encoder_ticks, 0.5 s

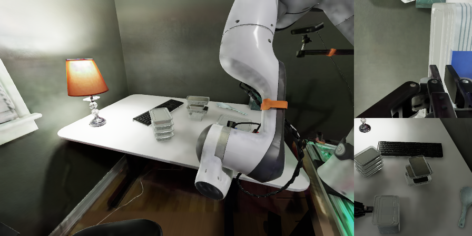R joints -4 47 34 -129 -72 64 89, 359 -54 112, 0 -100 0, 0 0 -100, 14. Camera 323 506 414, 43 -78 -45, -87 -48 0
2002,2579,2430,577,1230,2779,3062,14

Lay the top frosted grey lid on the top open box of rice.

1996,2573,2428,570,1223,2786,3059,12
